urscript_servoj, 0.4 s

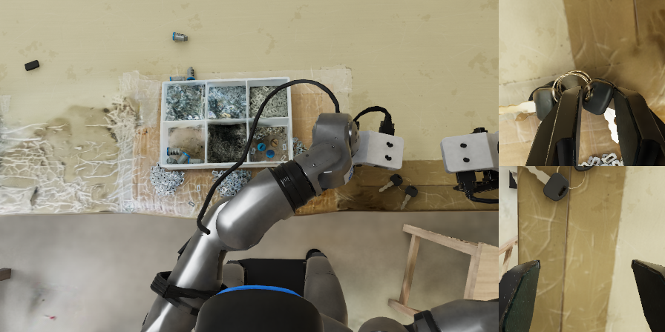R joints -109 -85 118 42 50 -28 90, 262 -304 68, -4 28 -96, 100 7 -2, 55. L joints -114 -8 -77 59 -30 49 -70, 280 -140 31, -6 -30 -95, -98 17 1, 19. Camera 138 -1 690, 21 5 -98, 0 -100 -5
servoj([-1.8990, -1.4824, 2.0629, 0.7246, 0.8794, -0.4961, 1.5754]) # right
rq_move(84) # right
servoj([-1.9959, -0.1311, -1.3519, 1.0310, -0.5210, 0.8523, -1.2218]) # left
rq_move(196) # left

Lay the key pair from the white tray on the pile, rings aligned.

servoj([-1.9875, -0.1253, -1.3567, 1.0136, -0.5223, 0.8589, -1.2175]) # left
rq_move(255) # left
